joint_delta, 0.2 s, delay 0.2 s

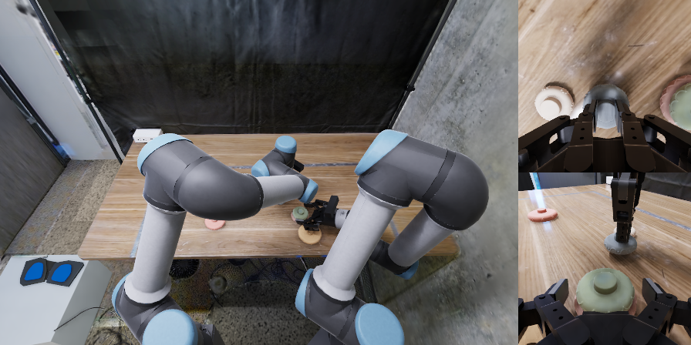R joints -217 -61 145 -159 -25 -107, 467 -153 33, 46 79 -41, 87 -50 0, 85. L joints -222 -59 97 -128 -90 3, 553 -70 52, 0 1 -100, -70 -71 0, 20. Camera -121 44 930, 68 -2 -74, -3 -100 0

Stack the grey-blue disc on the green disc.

R500500500500500500499 L502466479552498500480
